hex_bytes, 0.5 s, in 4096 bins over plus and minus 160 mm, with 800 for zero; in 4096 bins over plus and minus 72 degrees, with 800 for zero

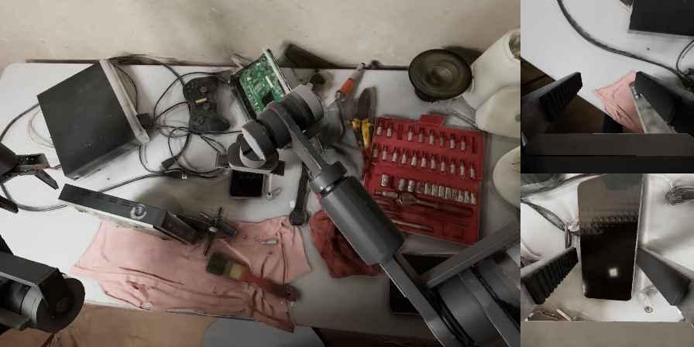R -90 724 281, -15 96 25, 98 19 -10, 75. L -497 595 186, -1 99 -13, 81 8 59, 74. Camera 734, -8 93 35, 100 9 0

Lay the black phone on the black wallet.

7E67EE8347957F77EF00D80080080080080080001A
